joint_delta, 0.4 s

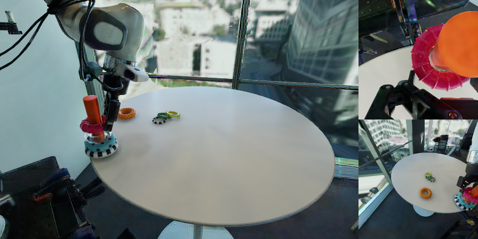R joints 4 3 10 -142 10 125 24, 361 123 95, -36 7 -93, 27 96 -4, 84. Camera 213 -453 415, 54 69 -48, 79 -61 0

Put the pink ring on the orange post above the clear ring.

R503508503484498537489464
